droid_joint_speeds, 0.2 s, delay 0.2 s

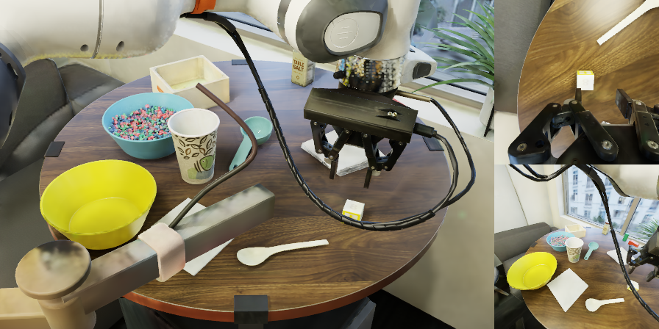R joints -13 36 -9 -66 7 103 -44, 695 -232 91, 0 1 -100, -36 93 1, 50. Camera 145 -543 583, 57 55 -61, 70 -72 0

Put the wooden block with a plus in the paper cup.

[0.00, 0.01, 0.00, 0.01, 0.00, 0.00, 0.00, 0.43]
